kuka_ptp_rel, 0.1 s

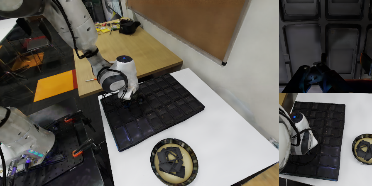R joints -1 35 -1 -134 -1 169 95, 493 -13 47, 0 0 -100, 99 -10 0, 63. Camera 304 -496 696, 31 63 -71, 85 -52 -10

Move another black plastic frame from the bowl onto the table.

PTP_REL {A1 -0.42, A2 -2.48, A3 0.34, A4 -1.00, A5 -0.74, A6 -1.34, A7 -2.79}
GRIP(63.5)
